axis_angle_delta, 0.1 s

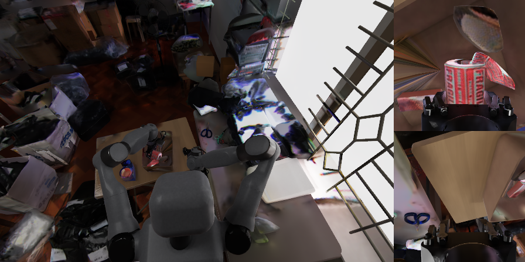R 566 -57 189, 75 10 -65, -1 99 14, 51. L 622 217 58, 7 16 -98, -90 44 1, 69. Camera -124 -65 1223, 62 -4 -78, -9 -100 -2

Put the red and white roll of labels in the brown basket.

right position: 0.0 0.0 0.0; rotation: 0.52 0.78 -0.34 0.1; gripper: 5.0
left position: 0.0 -0.3 -1.4; rotation: -0.99 -0.14 -0.05 0.1; gripper: 2.9
